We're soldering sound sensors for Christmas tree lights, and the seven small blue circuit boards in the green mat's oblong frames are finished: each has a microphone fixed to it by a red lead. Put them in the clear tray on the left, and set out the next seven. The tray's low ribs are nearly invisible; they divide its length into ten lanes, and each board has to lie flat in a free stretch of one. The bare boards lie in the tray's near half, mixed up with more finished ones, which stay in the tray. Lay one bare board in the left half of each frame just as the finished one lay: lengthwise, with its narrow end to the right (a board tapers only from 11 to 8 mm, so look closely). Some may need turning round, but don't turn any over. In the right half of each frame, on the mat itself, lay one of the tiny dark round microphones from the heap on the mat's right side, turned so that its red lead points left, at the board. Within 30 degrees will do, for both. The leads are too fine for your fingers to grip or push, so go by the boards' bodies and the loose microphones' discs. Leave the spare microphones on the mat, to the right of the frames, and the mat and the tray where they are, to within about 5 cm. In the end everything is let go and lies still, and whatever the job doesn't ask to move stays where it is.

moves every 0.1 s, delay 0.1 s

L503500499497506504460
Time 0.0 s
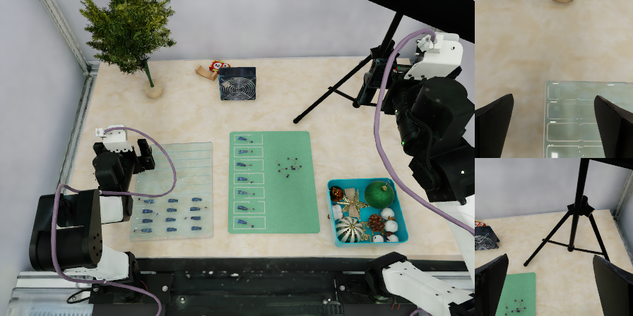C561 R575633372508511599600504492087 L425721385498527596600494504086

L505501497494512508460
L512500493492518511463
L517493493493522513490
L526488491494524514494
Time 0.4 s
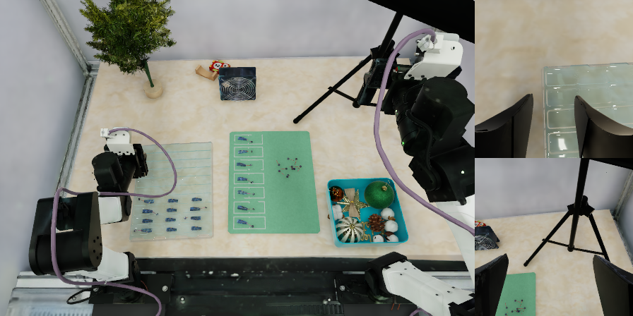C561 R575633372508511599600504492087 L426724383505536593600499495042

L533490486493525514500
L540495480491525514500
L545497476490525514500
L533497483493519510500
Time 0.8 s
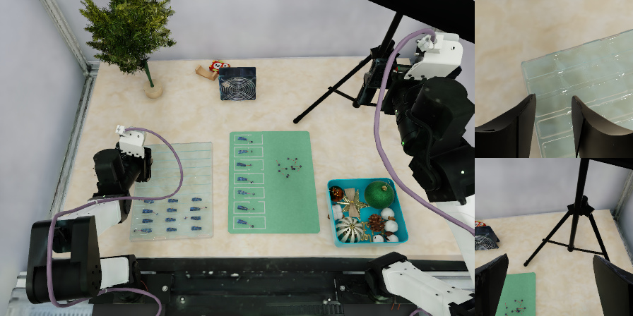C561 R575633372508511599600504492087 L435723378519544588596510474039

L531497482493518510500
L532498481493518511500
L527494486495515509500
L530491485496516510500
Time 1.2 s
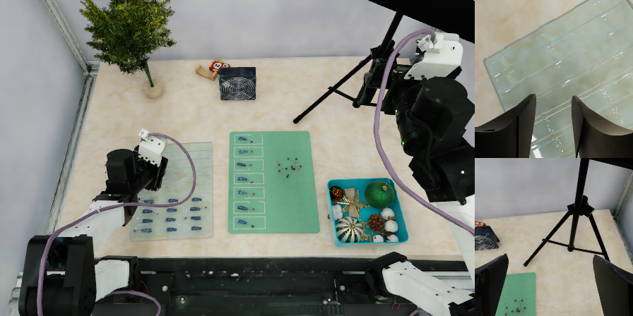C561 R575633372508511599600504492087 L445724371531554578588515455039

L528491484495515511500
L522491487496511509500
L527490485495514510500
L527491483495514511500
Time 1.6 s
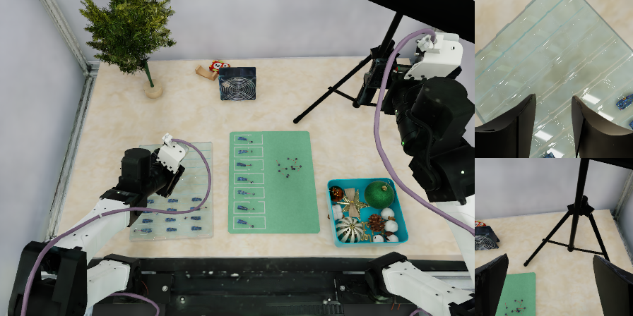C561 R575633372508511599600504492087 L455724366538562569578519440039

L521490487496511509500
L527491484496514510500
L526493482494514511500
L521492487496511509500
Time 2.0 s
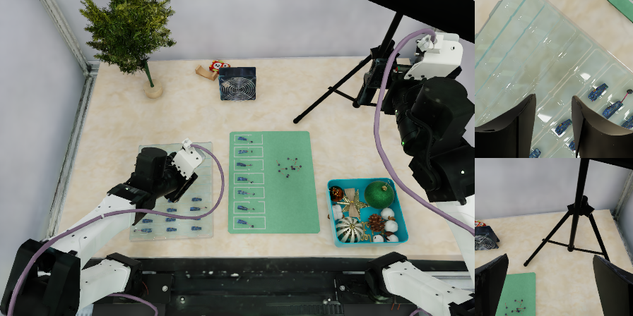C561 R575633372508511599600504492087 L463724360541569559567521429039

L526494484495513510500
L525498481493514511500
L521498485494511510500
L526497483494514510500
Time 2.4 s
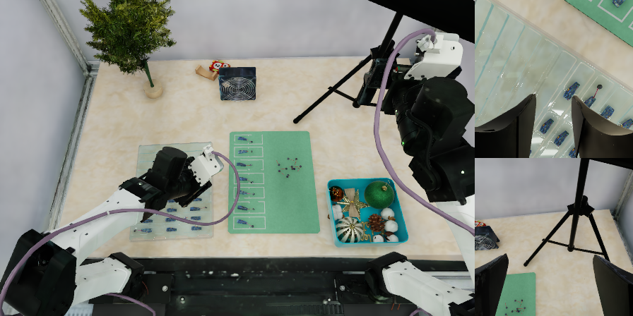C561 R575633372508511599600504492087 L471723355543576548553522418039

L526497481494514511500
L521497486495511509500
L526497482494514509500
L526498481493514511500
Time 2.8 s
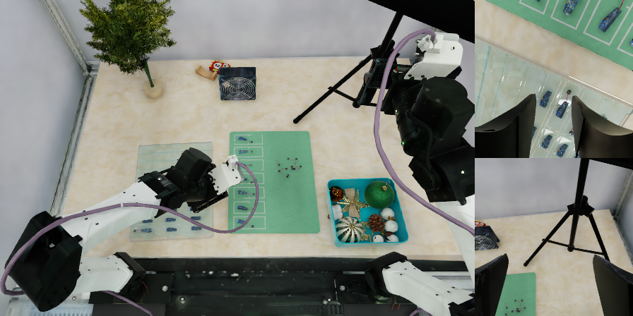C561 R575633372508511599600504492087 L480723349542583537539520410039

L522497485495512509500
L528498481494514509500
L526499479493515510500
L522498484495512509500
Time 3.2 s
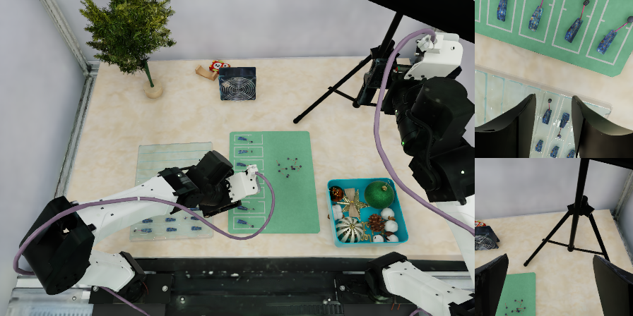C561 R575633372508511599600504492087 L488724344539588526525517405039

L525498482494515510500
L521498481493515511500
L517497486494513509500
L516498484493515510500
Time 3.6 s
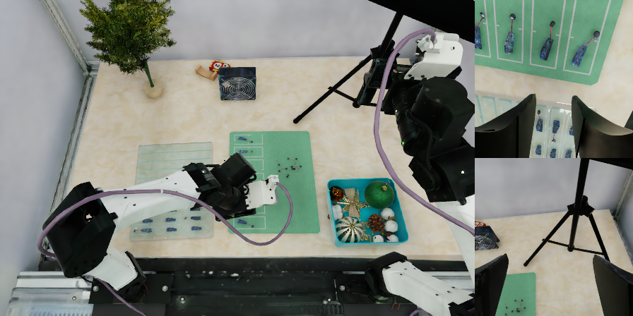C561 R575633372508511599600504492087 L495725340534592517512514402039

L512499483491517511500
L510498486492514509500
L508498486490517509500
L502498486489518511500
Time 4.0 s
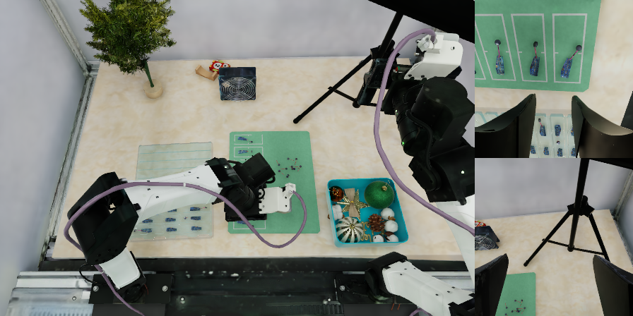C561 R575633372508511599600504492087 L501725337526596507497508400039

L502501489491515509500
L501505490493511506500
L496508488495507504500
L497507490496505502500
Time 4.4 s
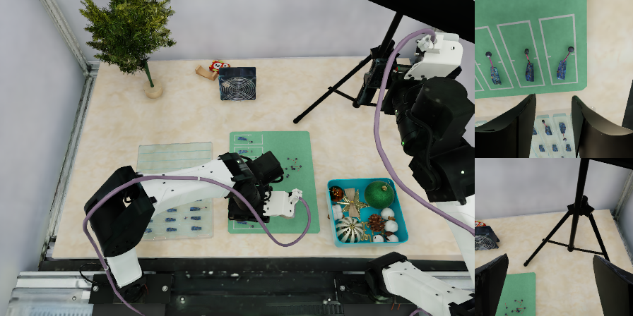C561 R575633372508511599600504492087 L502726337520598500486502401039

L498509490496504501500
L498512491496503501500
L500513492496503501500
L501510493497502500500
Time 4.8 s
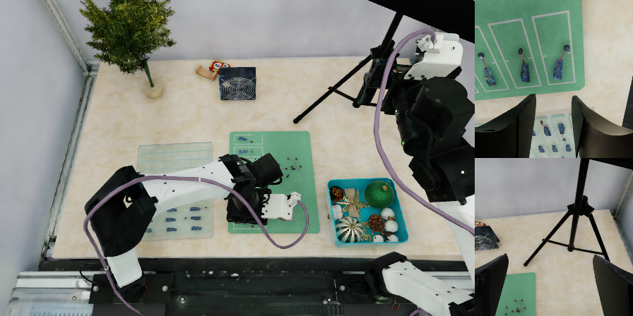C561 R575633372508511599600504492087 L501728336519598498484501401039

L502507494497502500500
L502504493497502499500
L502502494497502499500
L502502494497502499500
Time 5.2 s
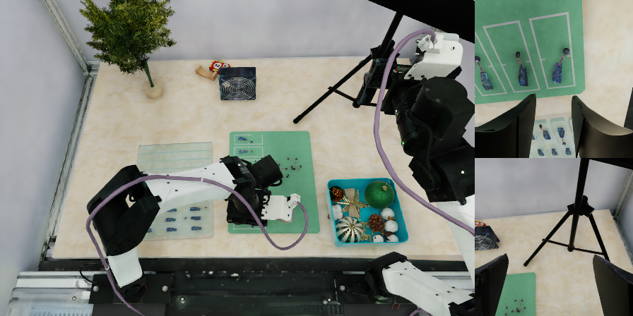C561 R575633372508511599600504492087 L501730336518598498484501401039

L501502494497502500500
L500502494498502500500
L500502495
L500502496
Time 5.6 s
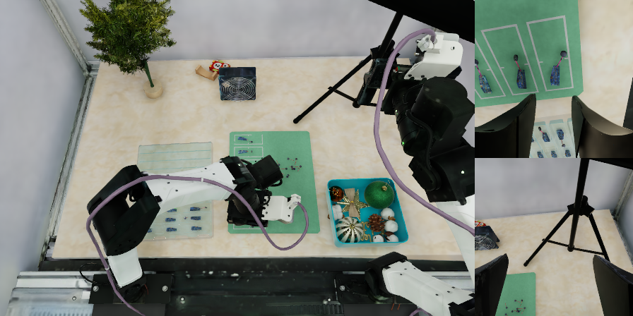C561 R575633372508511599600504492087 L502730335519598496483500401039

L500500498
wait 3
L504503502
L507505502500501501500
L509506503
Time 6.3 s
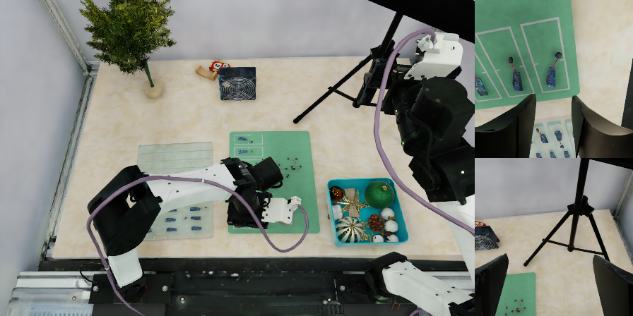C561 R575633372508511599600504492087 L502731334518598495482498402039

L509504504
L510501506502500497500
L510497507503500496500
L509499506502500496500
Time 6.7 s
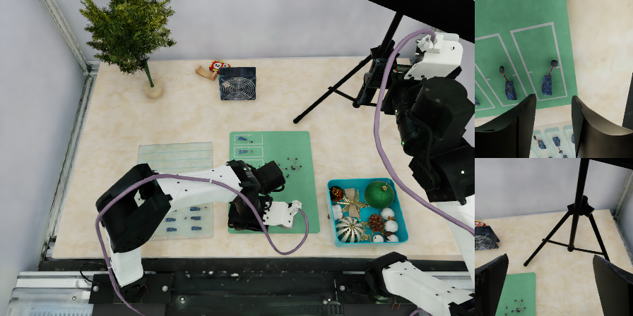C561 R575633372508511599600504492087 L502734333516599493481496402039

L507503505502500497500
L506503504
L504505503
L502505502
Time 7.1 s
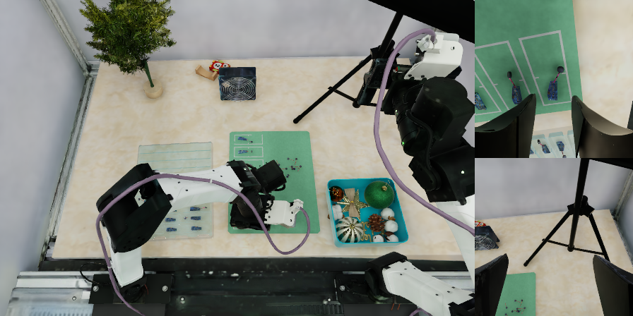C561 R575633372508511599600504492087 L503735334518598495481498402039

L502504502
L502502502
L502501502
L501500502
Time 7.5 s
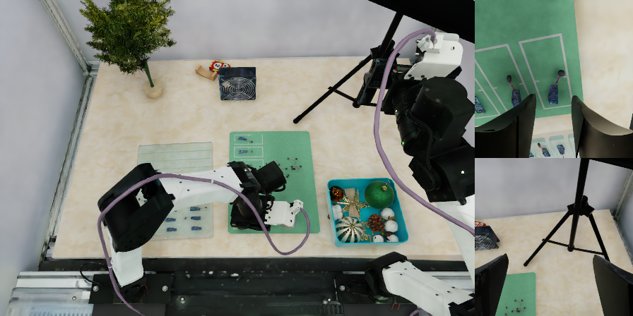C561 R575633372508511599600504492087 L503736334518598495481498402039

L501500501
L501502501
L500503501
L500504501
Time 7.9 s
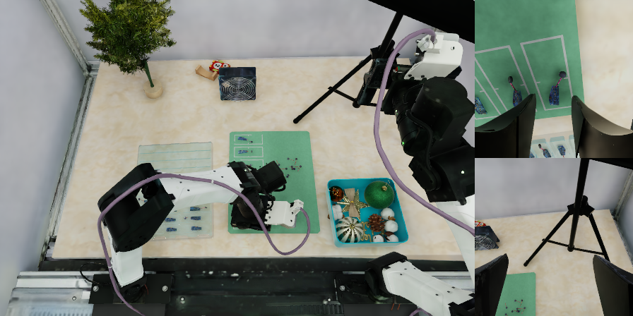C561 R575633372508511599600504492087 L504736335519598495481499402039

L500505501
L500505501
L500504501
L500504501
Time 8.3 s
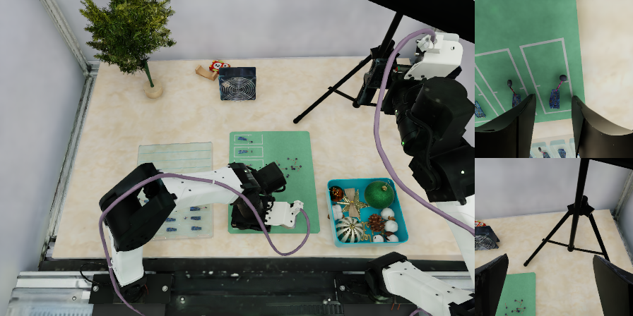C561 R575633372508511599600504492087 L504737335519598495481499402039

L500503501
L499503500
L499502500
L499502500
L499502500
L499502500
L499502500
L499502500
L499502500
L499502500
L499502500
L499502500
L499502500
L499502500
L499502500500500501469
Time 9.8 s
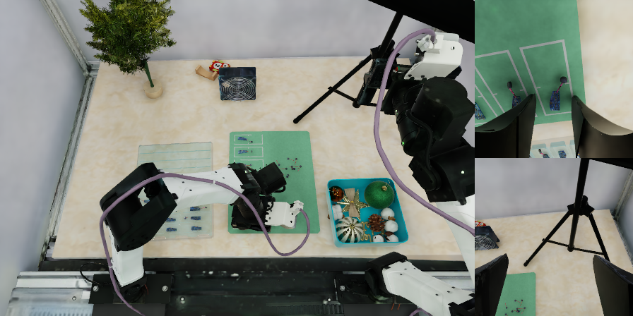C561 R575633372508511599600504492087 L504738335519598495481499402039

L499502500500500501469
L499500499499500501477
L499499500
hold
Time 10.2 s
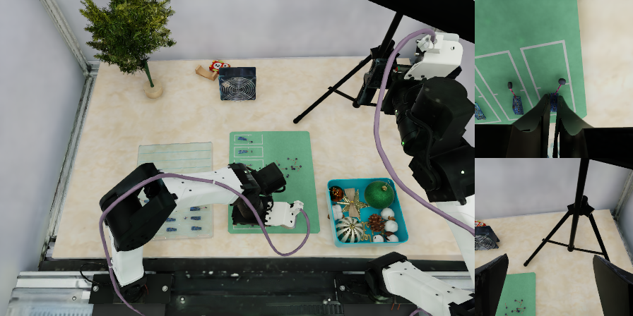C561 R575633372508511599600504492087 L504738335519598495481499402009

hold
L500493500500500501500
L501486501
L501479501
L501473501
L493467506501497499500
L484463509501495499500
L470465515501494499500
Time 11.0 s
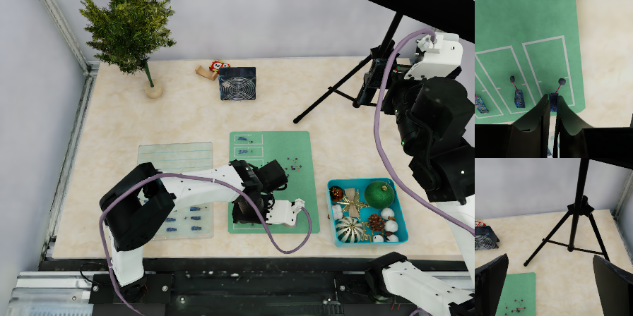C561 R575633372508511599600504492087 L504735335517598494481498402009

L462467520501494498500
L455473522501494498500
L463482513500497500500
L463486510500498500500
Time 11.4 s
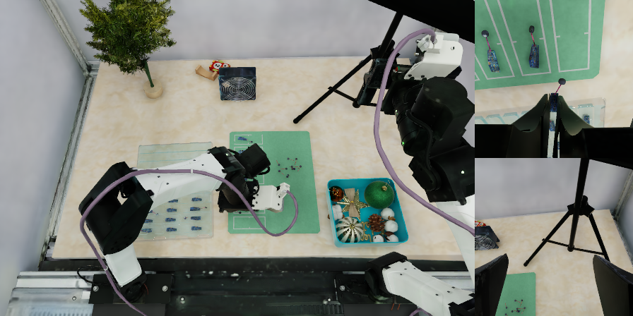C561 R575633372508511599600504492087 L496729341519598497487499401009

L464486511500499499500
L457486515500497499500
L465484514501497499500
L466486513501498499500
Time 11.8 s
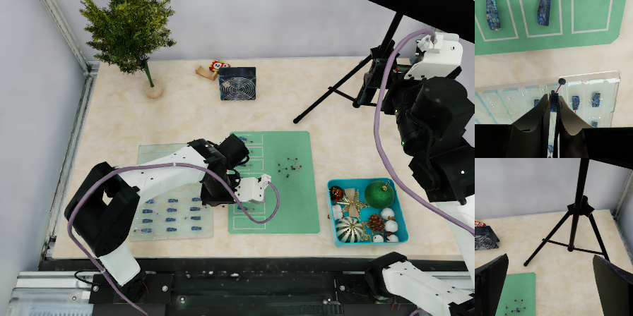C561 R575633372508511599600504492087 L483728346518598497493498400009

L465489511500499499500
L457491513499498499500
L464490511
L465490511500499499500
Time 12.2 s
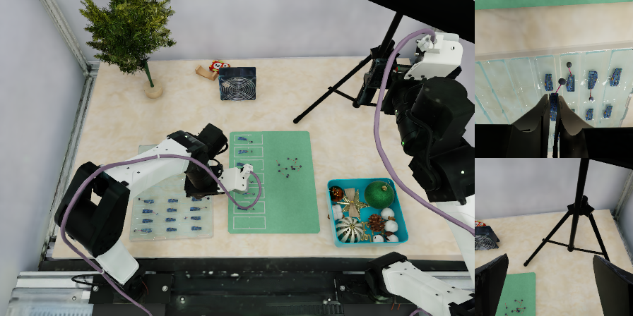C561 R575633372508511599600504492087 L472728351518598497497498400009

L468491509501500499500
L466492509500499498500
L466492510
L478491505
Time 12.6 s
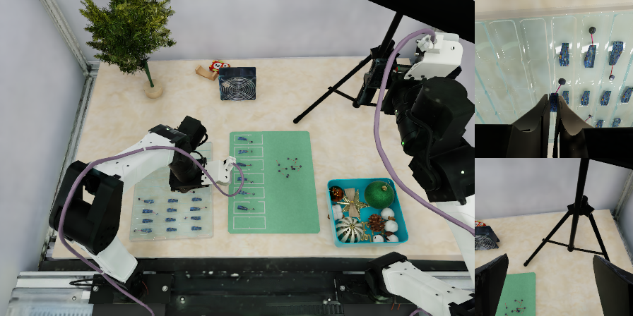C561 R575633372508511599600504492087 L462729356519598498500498400009

L484491502501500499500
L486492501500499499500
L485493501500497499500
L484493501500496499500
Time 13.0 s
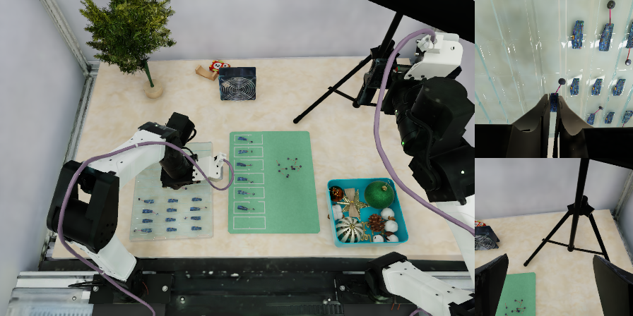C561 R575633372508511599600504492087 L457729358519598499501499400009

L490496499
L494499497
L497501497
L498502499
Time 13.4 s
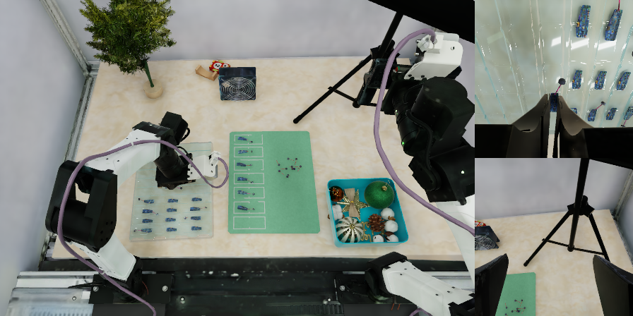C561 R575633372508511599600504492087 L454730358518598498503498400009

L499502501
hold
L499499501
L499498501
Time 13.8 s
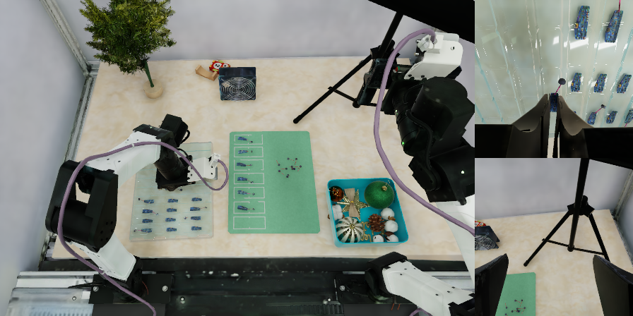C561 R575633372508511599600504492087 L454731358519598499503498400009

L499497500
L499497500
L498497499
L498497499
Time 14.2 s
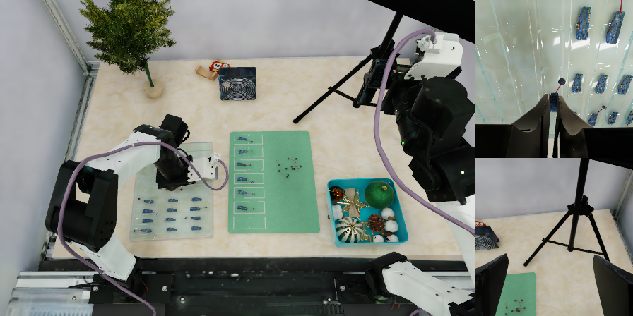C561 R575633372508511599600504492087 L454731358519598499503499400009

L499497499
L499497499
L500497499
L500497499
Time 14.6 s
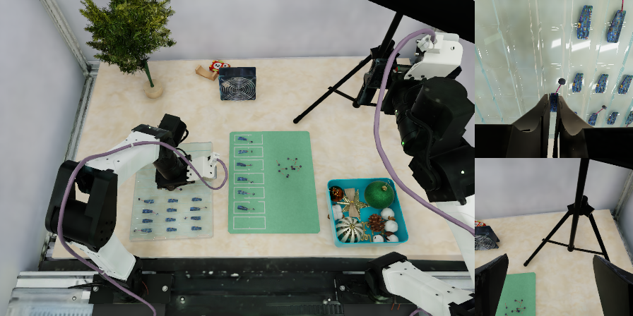C561 R575633372508511599600504492087 L454731358520598499503499400009

L500497500
L500497500
L499500501
L498503502
L497506502
L497508502501501500500
L498510500
L500510501
L501508502
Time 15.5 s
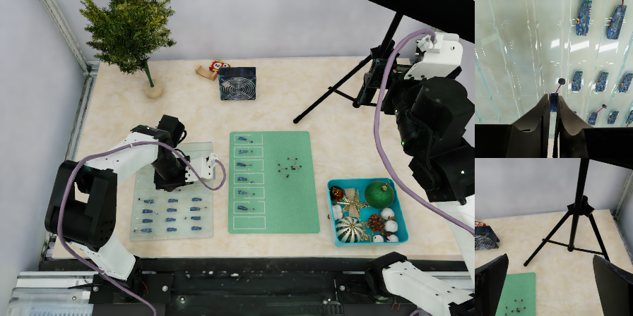C561 R575633372508511599600504492087 L453732358520598499503498400009

L501507502
L501507502
L500507501
L500506502
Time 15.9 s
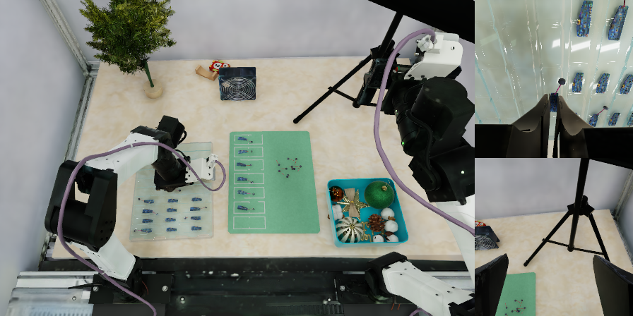C561 R575633372508511599600504492087 L453733358520598499503499400009

L500506501
L500504501
L500504500
L500502500
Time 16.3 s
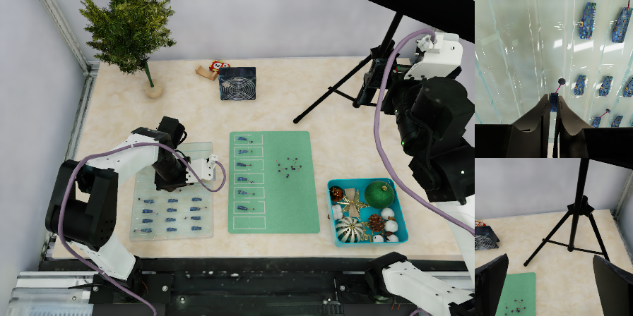C561 R575633372508511599600504492087 L453734359520598500503499400009

hold
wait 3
L500502500
L500505500
L500507500
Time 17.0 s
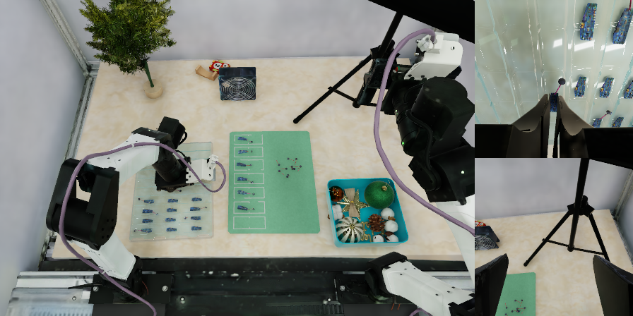C561 R575633372508511599600504492087 L453734359520598500503499400009

L500508500
L500506500
L500505501
L500503501
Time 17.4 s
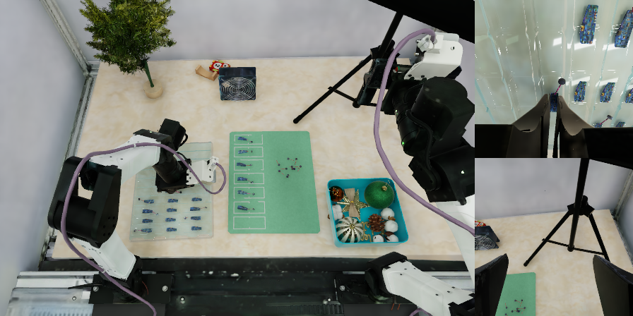C561 R575633372508511599600504492087 L453736358520598499503498400009

L500503501
L500502501
hold
hold
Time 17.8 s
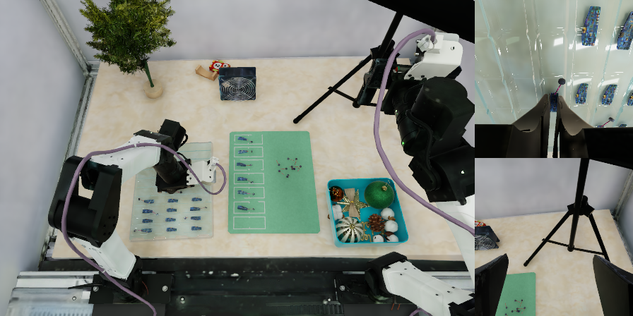C561 R575633372508511599600504492087 L453737359520598499503499400009

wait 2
L500501500499500500504
hold
L500500500
hold
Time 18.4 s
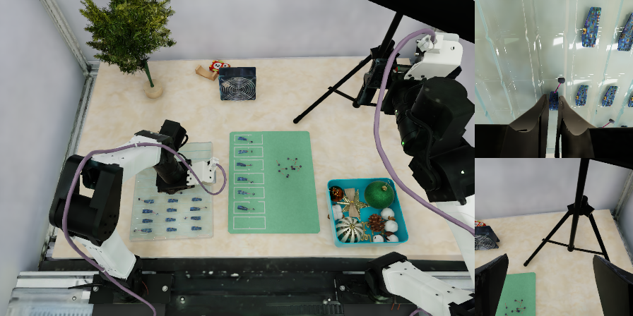C561 R575633372508511599600504492087 L453738358520598499503498400012

L500498501
L500498501
L500491502
L501485503
L501478503
L501473504
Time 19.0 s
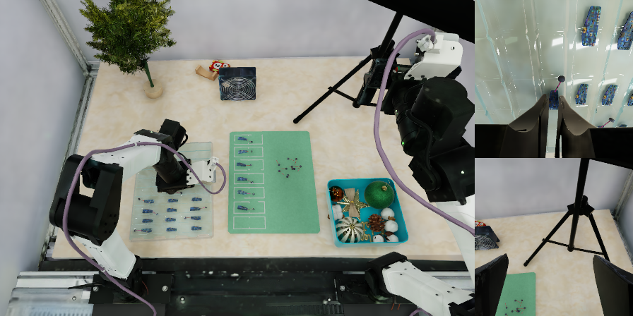C561 R575633372508511599600504492087 L453737359520598498503498400012

L508470499502502499500
L515466495502505499500
L528469490502506499500
L540475488501506499500
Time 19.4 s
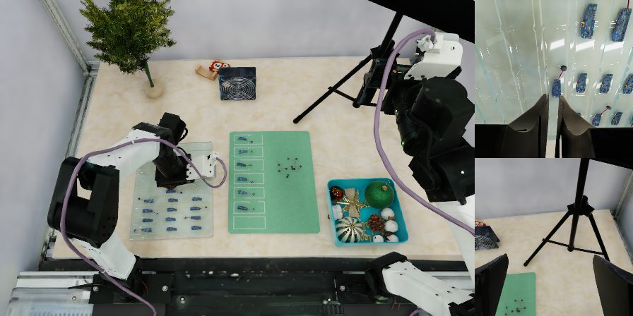C561 R575633372508511599600504492087 L454731360520598498501498400012

L547482484501505500500
L534487487
L533489489500500500500
L533491490501500501500
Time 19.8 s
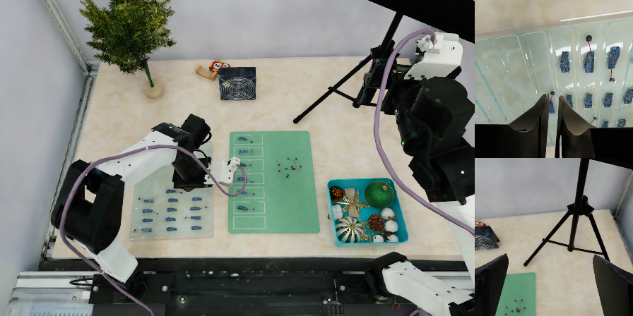C561 R575633372508511599600504492087 L468727356521598497491499400012

L541491489501501501500
L534495490
L532498491500500502522
L532499492501499502522
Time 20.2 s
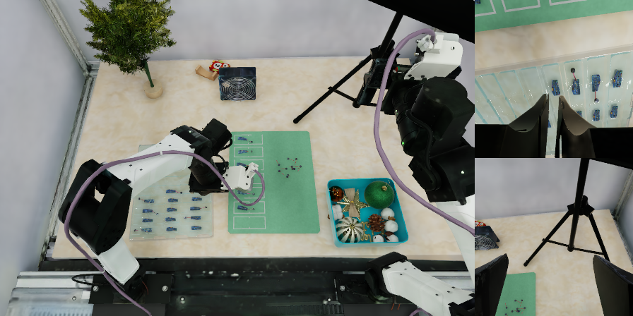C561 R575633372508511599600504492087 L479726352521598495487498401015

L540498491501500502516
L534498492
L534499493502500501500
L534500494502500502500
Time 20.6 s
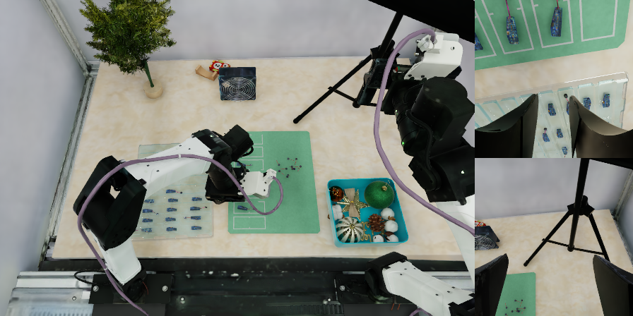C561 R575633372508511599600504492087 L489726348520598493484496401034

L541501493503501501500
L535500494503501501500
L528500494503501501500
L523499499503502501500
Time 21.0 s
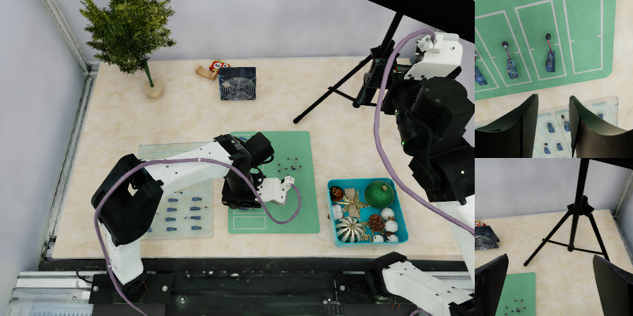C561 R575633372508511599600504492087 L499728345519598491480495402034

L518505502504501500500
L512512501503501501500
L505516500503500501500
L503517501503499501500
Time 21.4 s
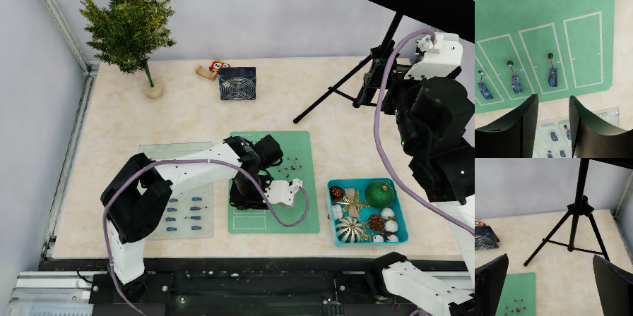C561 R575633372508511599600504492087 L504729345520598492478496403034

L502515500503499501500
L502512501503499501500
L503511501503499501500
L502512501503499501500
